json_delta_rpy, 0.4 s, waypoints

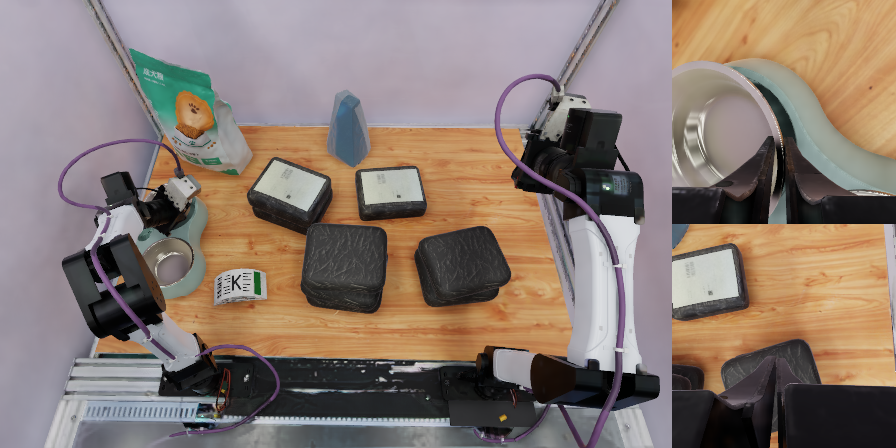R 317 -318 340, 79 1 -62, -7 -99 -11, 0. L 379 415 83, 64 -34 -69, -67 -68 -28, 8. Camera -156 6 947, 51 2 -86, 2 -100 -1

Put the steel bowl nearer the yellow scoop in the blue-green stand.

{"right": {"position": {"x": 0.7, "y": -0.1, "z": -0.6}, "rotation": {"roll": -0.2, "pitch": 0.0, "yaw": 0.0}}, "left": {"position": {"x": -0.2, "y": -2.9, "z": -2.2}, "rotation": {"roll": -0.6, "pitch": 0.1, "yaw": -0.8}, "grip": 0.00}}
